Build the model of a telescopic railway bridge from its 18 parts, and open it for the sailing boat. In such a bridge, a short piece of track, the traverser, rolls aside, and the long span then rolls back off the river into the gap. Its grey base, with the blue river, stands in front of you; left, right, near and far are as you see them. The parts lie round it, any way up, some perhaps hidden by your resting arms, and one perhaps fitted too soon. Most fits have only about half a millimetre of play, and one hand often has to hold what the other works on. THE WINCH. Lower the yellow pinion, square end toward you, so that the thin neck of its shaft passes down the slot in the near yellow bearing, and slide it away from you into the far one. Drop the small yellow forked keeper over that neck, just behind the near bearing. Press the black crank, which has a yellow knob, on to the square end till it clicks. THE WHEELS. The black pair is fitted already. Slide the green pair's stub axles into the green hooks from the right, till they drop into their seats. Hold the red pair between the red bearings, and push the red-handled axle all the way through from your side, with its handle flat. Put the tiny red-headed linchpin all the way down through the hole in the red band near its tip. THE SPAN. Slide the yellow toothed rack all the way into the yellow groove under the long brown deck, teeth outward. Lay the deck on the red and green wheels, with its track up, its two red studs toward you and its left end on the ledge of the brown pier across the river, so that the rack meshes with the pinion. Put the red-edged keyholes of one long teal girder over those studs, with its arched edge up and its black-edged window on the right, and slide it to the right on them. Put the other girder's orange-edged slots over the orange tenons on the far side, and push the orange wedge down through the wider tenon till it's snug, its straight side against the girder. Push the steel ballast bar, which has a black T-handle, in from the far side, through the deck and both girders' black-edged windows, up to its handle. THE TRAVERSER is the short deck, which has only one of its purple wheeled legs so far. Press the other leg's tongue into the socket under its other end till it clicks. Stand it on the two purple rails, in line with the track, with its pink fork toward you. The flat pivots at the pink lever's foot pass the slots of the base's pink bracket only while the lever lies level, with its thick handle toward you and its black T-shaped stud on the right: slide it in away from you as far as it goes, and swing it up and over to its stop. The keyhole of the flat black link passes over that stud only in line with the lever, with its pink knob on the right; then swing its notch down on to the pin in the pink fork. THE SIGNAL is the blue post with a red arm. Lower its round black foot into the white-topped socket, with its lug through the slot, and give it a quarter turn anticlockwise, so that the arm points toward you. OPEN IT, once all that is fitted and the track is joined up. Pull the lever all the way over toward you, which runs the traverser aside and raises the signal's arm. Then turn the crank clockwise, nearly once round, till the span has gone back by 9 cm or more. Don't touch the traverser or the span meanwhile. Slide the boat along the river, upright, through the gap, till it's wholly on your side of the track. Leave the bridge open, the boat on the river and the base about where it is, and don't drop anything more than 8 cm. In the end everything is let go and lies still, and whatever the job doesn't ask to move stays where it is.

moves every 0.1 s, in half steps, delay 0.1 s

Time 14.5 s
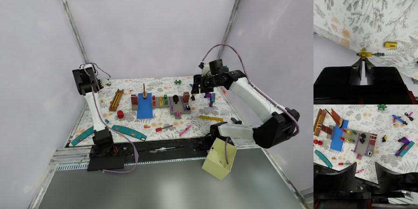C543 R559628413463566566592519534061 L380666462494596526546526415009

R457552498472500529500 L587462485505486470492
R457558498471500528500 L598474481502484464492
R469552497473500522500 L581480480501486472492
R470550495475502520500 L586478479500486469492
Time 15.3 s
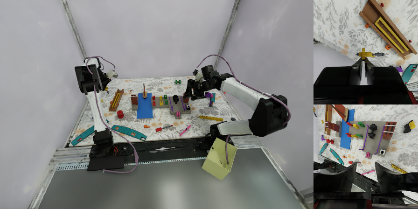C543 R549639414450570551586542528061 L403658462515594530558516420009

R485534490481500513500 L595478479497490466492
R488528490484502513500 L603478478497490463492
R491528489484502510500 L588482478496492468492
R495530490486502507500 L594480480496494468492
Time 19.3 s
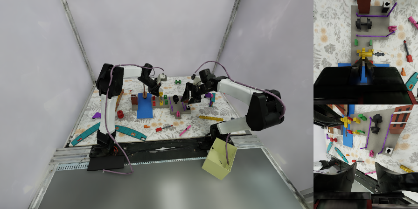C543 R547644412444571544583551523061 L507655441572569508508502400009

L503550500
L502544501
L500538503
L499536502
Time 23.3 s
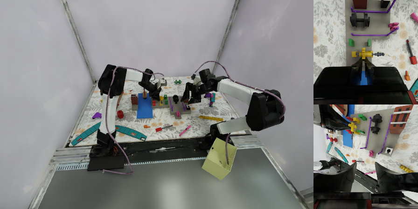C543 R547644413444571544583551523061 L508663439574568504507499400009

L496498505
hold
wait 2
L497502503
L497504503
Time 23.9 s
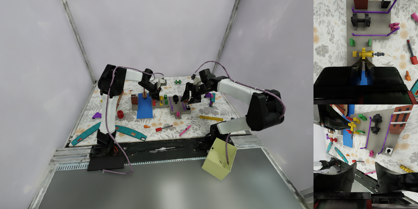C543 R547644413444571544583551523061 L508663440574567505507500400009

L497506503
L496506502
L496506502
L496506502
L499504502
L499504502
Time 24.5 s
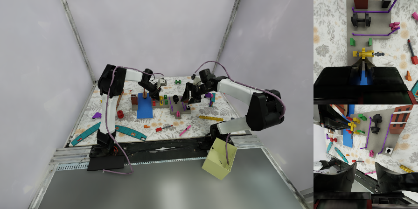C543 R547644413444571544583551523061 L508663440573568505507501400009

hold
hold
hold
L503502497
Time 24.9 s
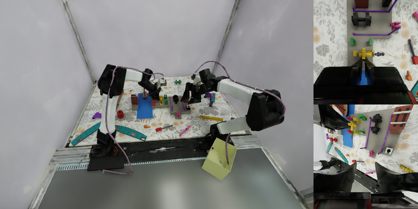C543 R547644413444571544583551523061 L508663440573568506507501400009

L508502494
L508502494
L508502494
L508500494
L508500494
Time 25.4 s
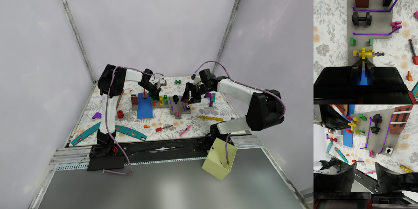C543 R547644413444571544583551523061 L508664440573568506507501400009

L508500494
L508498494
L505498494
L504498495
L503498497
L503500497
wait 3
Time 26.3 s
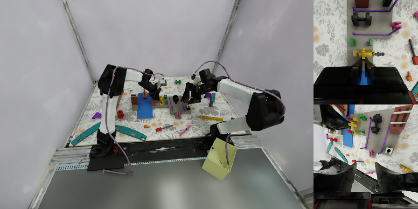C543 R547644413444571544583551523061 L508664440573568506508501400009

hold
hold
L501498498
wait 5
L500504500
L500508500
L500508500
L499506502
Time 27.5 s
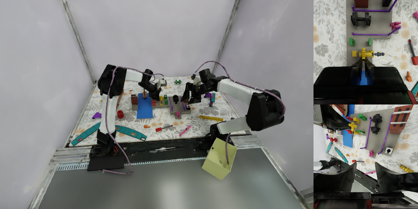C543 R547644413444571544583551523061 L508664439573568506508501400009

L500504503
L500504500
L500504500
L500504500
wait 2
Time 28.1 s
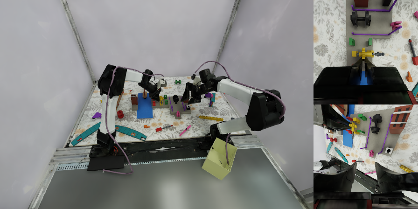C543 R547644413444571544583551523061 L508665439573568506508501400009

L500508503
L500512503
L502512501
L500512500
L498512499
L498512499
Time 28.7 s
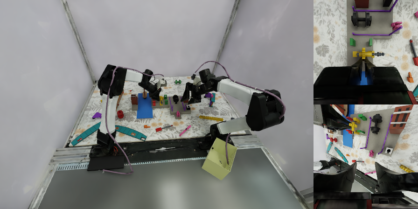C543 R547644413444571544583551523061 L508664440573568507508502400009

L498512499
L498512499
L498510499
L498510499
L498510499
L498510499
L500510497
L500510497
L500510497
L500508500
hold
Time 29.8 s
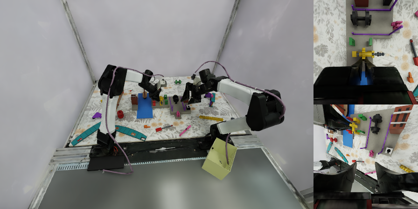C543 R547644413444571544583551523061 L508666440573568506508501400009

hold
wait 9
L500502500
L500506500
L500506500
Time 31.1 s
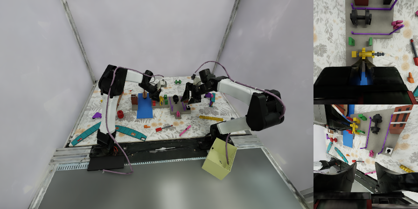C543 R547644413444571544583551523061 L508666440573568506508501400009

L500506500
L498506499
L498506499
L498506499
L500506497
L500506497
L500506497
L497502500
L497494500
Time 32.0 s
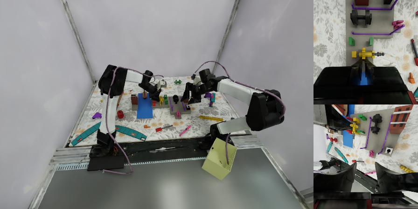C543 R547644413444571544583551523061 L508667440573568507508501400009

L497492500
L498492499
L498492499
L500492500
L501492498
L501492498
L498492499
L498492499
L500494500
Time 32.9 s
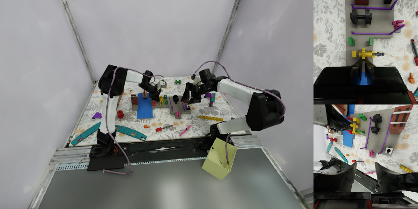C543 R547644413445571544583551523061 L508667440573568506508501400009

L501494498
L502496501
L502496501
L502496501
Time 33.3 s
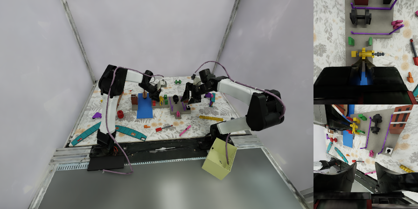C543 R547644413445571544583551523061 L508666439573568506508500400009

hold
L502496501
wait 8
L502500501
L500504503
L500504503
L500504503
L502504501
L502504501
L502504501
L502504501
L502504501
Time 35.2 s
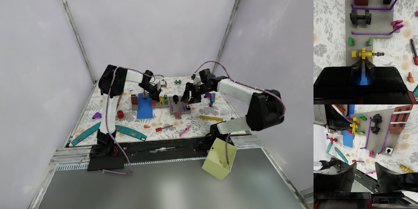C543 R547644413445571544583551523061 L508666440573568506507501400009

L501504498
L500504497
L500504497
L498506499
L500506497
L500504497
L500506497
L498506499
L498506499
L498506499
L498506499
L498504499
L498504499
L498504499
L498504499
L498504499
L498504499
L498504499
L497504497
L495504496
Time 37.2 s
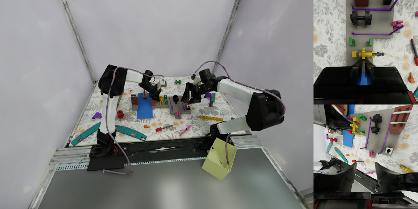C543 R547644413445571544583551523061 L508666440573568506507501400009

L495504496
hold
L498498496
L498498496
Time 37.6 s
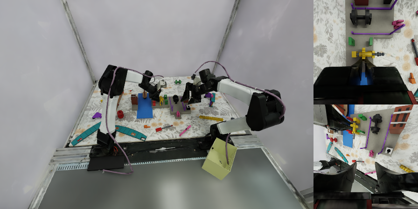C543 R547644413445571544583551523061 L508667440573568506507502400009

L497498495
L497498497
L497498497
L497498497
L498498496
L498498496
L498498496
L498498496
L498498496
L498498496
L498498496
L498498496
hold
hold
L498500499
L498502499
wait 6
L497506500
L497508500
L497508500
L497508500
L498508499
L497508500
L498508499
L498508499
L497508497
L500508497
L500508497
L498502499500500500492
L499496502
L497496500
L499496502
L500496503502500504492
L500496503501500508492
L500496503501500514492
L500494503499500520492
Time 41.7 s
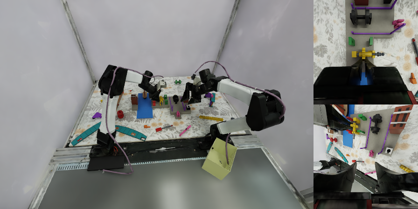C543 R547644413445571544583551523061 L508667440573568507507502400009

L496496505499500526492
L495496506499498526492
L496498507499500526492
L496498507499500526492
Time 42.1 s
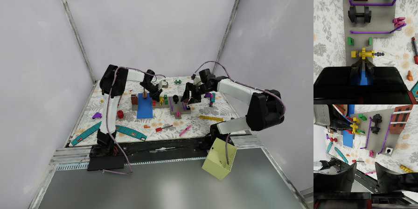C543 R547644413445571544583551523061 L508666439567574505507501400009

L496498507500500524492
L496496507502500523492
L496496507503500518492
L496498507502500513492
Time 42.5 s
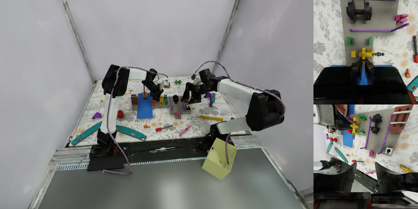C543 R547644413445571544583551523061 L508666439560580505506501400009

L498498509502500510492
L499498507502500507492
L499498507502500507492
L498498509502500507492
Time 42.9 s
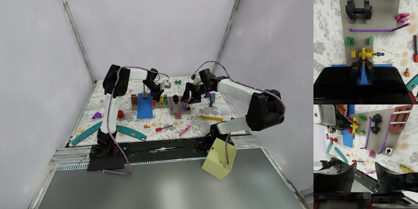C543 R547644413445571544583551523061 L508666439558581504506501400009

L499498507
L500498506
L502498504
L502498504
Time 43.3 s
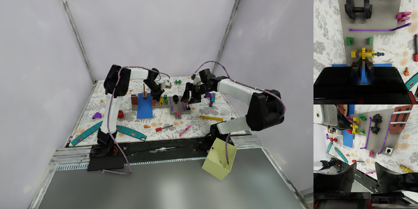C543 R547644413445571544583551523061 L508666439556583504506501400009

L502498504
L502498504
L502498504
L502498504
L502498504
L503498503
L503498503
L503498503
hold
L502502501
L502506501
L502506501
L502506501
L502506501
L502506501
L502504501
L502506501
L502504501
L500504503
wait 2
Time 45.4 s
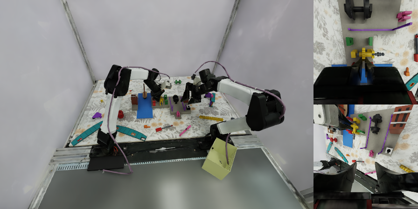C543 R547644413445571544583551523061 L508667439556583504506501400009

hold
hold
L502502501
L502504501
L502504501
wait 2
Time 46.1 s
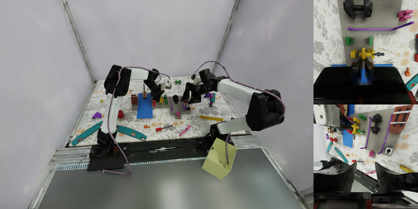C543 R547644413445571544583551523061 L507668439555583504506501400009

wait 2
L503500503
L505500504
L505500504
L505500504
L506496502
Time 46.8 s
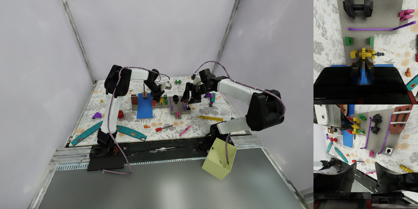C543 R547644413445571544583551523061 L508668440555583504506501400009

L504496501
L503496503
L503496503
L503496503
L504496501
L503496503
L503496503
L503496503
L504496501
L504496501
L504496501
L503498503
L503498503
L502498501
L502496501
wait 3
L499496504
L499496507
L498498506
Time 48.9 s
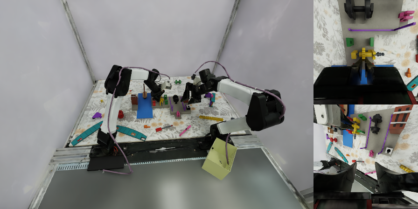C543 R547644413445571544583551523061 L508668440556583504506501400009

L499498504
L499498504
L499498504
L497498503
L499498504
L499498504
L499498504
L499498504
L499498504
L499498504
L499498504
L499498504
L499498504
L499498504
L497498503
L499498504
L499498504
hold
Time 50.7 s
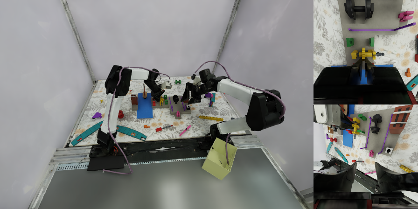C543 R547644413445571544583551523061 L508668440556583503505500400009

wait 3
L499498504
L498498509
L498498509
L500500506
hold
hold
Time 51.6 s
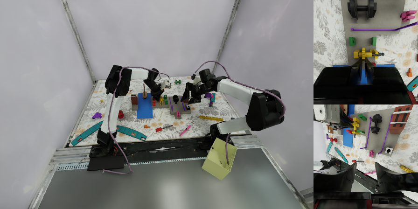C543 R547644413445571544583551523061 L508668442556583504506501400009

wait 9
L502500501
L500500503
hold
hold
hold
hold
L500500506
L500500506
L500500506
